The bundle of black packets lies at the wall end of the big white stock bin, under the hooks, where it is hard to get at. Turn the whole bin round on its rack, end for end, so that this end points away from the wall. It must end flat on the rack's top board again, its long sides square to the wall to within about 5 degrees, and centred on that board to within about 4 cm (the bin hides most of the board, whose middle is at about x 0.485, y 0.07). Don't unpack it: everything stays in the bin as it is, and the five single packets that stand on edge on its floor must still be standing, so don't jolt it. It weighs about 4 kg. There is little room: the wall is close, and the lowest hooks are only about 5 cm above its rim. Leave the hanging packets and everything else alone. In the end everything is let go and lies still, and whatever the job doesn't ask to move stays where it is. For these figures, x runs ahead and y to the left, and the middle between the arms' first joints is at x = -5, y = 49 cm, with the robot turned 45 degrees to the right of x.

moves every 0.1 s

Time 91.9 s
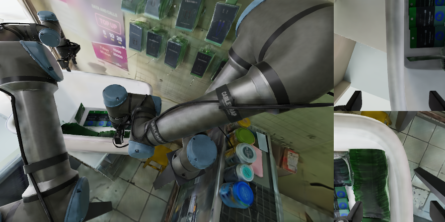C553 R472661321501600500498500400088 L360666441500600500498500400087

R507489511 L500489501
R507490511 L500488501
R506490510 L500489501
R503493506 L500493500
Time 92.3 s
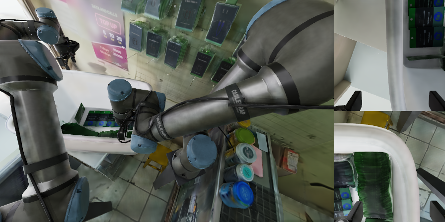C553 R475659324501600500498500400088 L360663441500600500498500400087

R500496503 L500496501
R498498500 L500498501
R498498500
R498498500
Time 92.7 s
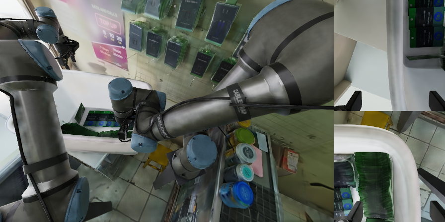C553 R475658325500600500498500400088 L360662441500600500498500400087

R498498500
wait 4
L500499499
L501496495
L501492489
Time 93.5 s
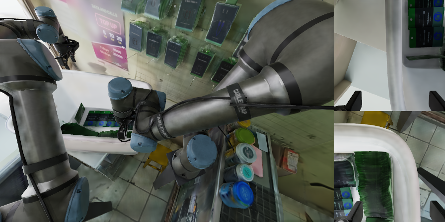C553 R475658325500600500498500400088 L360661440500600500498500400087

L501488483
L502485477
L504483470
L506481464
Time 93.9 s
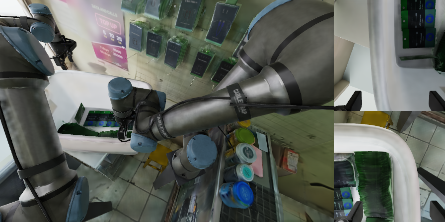C553 R475658325500600500498500400088 L362656431500600500498500400087

L507480457
L510480451
L513480444
L516482438
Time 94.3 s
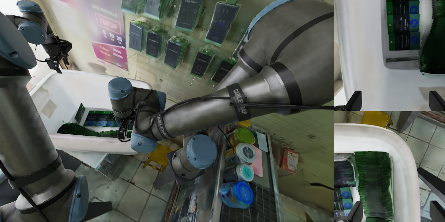C553 R475658325500600500498500400088 L366649413500600500498500400087

L519485432
L522489427
L525493423
L528496420
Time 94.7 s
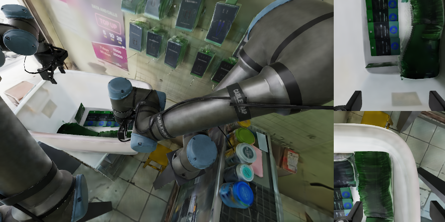C553 R475658325500600500498500400088 L374645386500600500498500400087

L530500418
L532505417
L533510417
L534513419
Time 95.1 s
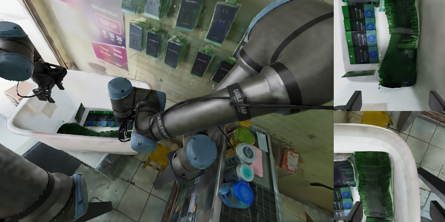C553 R475658325500600500498500400088 L386647355500600500498500400087

L535517422
L534519426
L532521432
L530521438
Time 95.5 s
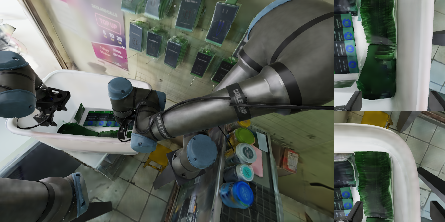C553 R475658325500600500498500400088 L398654328500600500498500400087

L527520446
L524518454
L519516463
L514513473
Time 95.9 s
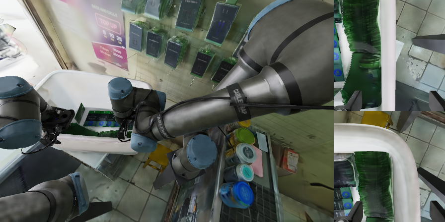C553 R475658325500600500498500400088 L406660312500600500498500400087

L508508483
L504503492
L501501498
hold
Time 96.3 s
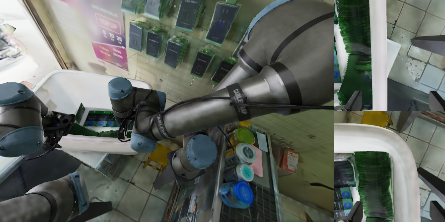C553 R475658325500600500498500400088 L407661309500600500498500400087

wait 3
R498499502
R490496506
R479492512
R467489520
R458487528
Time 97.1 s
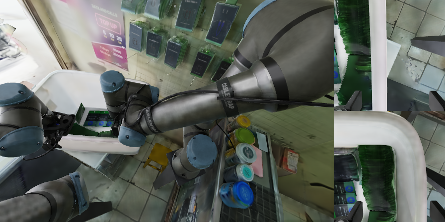C553 R466654330500600500498500400088 L407661309500600500498500400087

R450486537
R445487547
R442488557
R442491567
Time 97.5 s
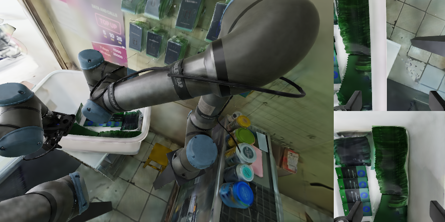C553 R446649348500600500498500400088 L408662309500600500498500400087

R445495576
R449500585
R456505591
R464509595
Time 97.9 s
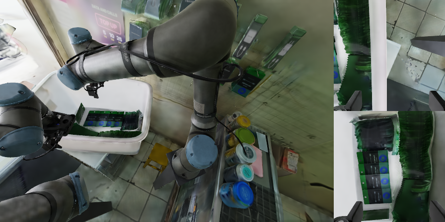C553 R427648380500600500498500400088 L408662309500600500498500400087

R473513597
R482516597
R491520593
R499521587
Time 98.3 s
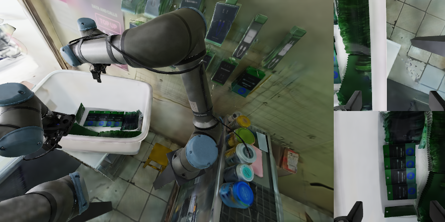C553 R421654415500600500498500400088 L408662309500600500498500400087

R505522578
R509520567
R510518554
R509515540
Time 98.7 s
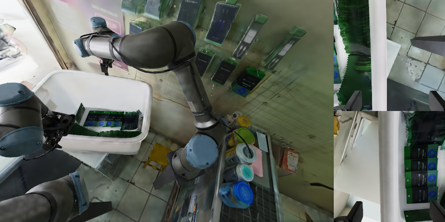C553 R424660439500600500498500400088 L408662309500600500498500400087

R506510524
R503506510
R501503502
R500502500
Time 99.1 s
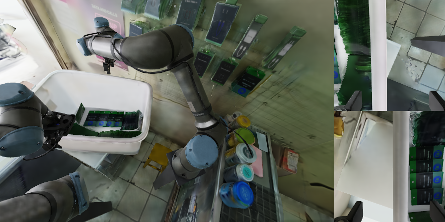C553 R425661443500600500498500400088 L408662309500600500498500400087

R500502499
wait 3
R501506498 L503505502
R501511496 L505510505
R502515494 L507514507
R501516493 L506513507
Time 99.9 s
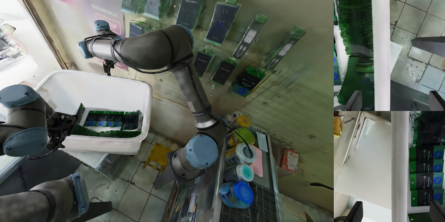C553 R425665442500600500498500400088 L409665311500600500499500400087

R502515493 L507513507
R501515494 L506513507
R502514494 L506512506
R501513496 L504512504
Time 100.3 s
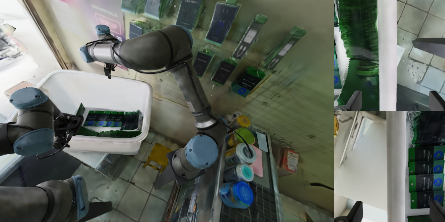C553 R426670440500600500498500400088 L411670313500600500499500400087

R501512497 L503511502
R500511498 L501511501
R501511498 L501510501
R501510498 L501509501
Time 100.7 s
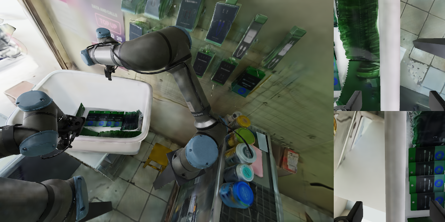C553 R426673440500600500498500400088 L412674314500600500499500400087

R501509498 L501508501
R501508498 L501507501
R501508498 L501507500
R500507498 L501506500
